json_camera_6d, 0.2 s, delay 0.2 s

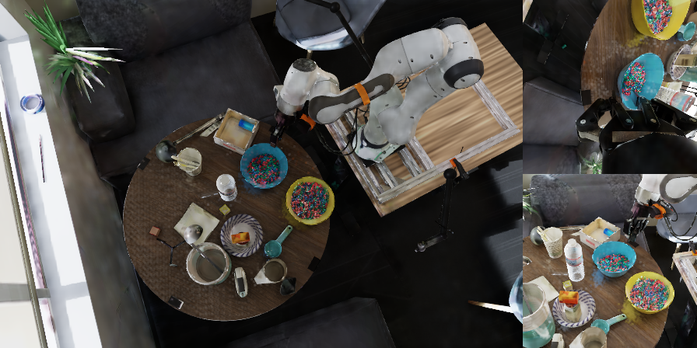R 55 -121 1453, -21 61 76, -44 64 -63, 38. Camera 1455, 1 -28 -96
{"arm": {"position": [0.055, -0.121, 1.453], "rotation": [0.871, 0.473, -0.133, -0.443, 0.638, -0.630], "gripper": 0.038}}

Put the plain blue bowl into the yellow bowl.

{"arm": {"position": [0.050, -0.096, 1.482], "rotation": [0.884, 0.451, -0.122, -0.418, 0.648, -0.637], "gripper": 0.027}}
